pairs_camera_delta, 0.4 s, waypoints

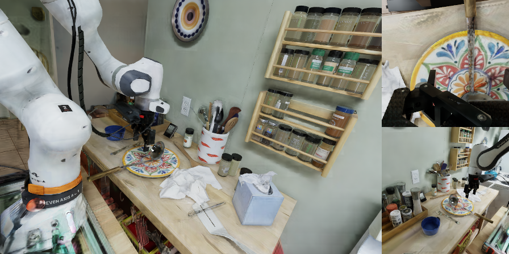R -209 78 774, -23 90 37, -64 -42 64, 88. Camera 521, 18 -91 -37

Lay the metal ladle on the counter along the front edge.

position x=-13 y=+21 z=+7 rotation rx=-1.6 ry=-1.9 rz=-1.7
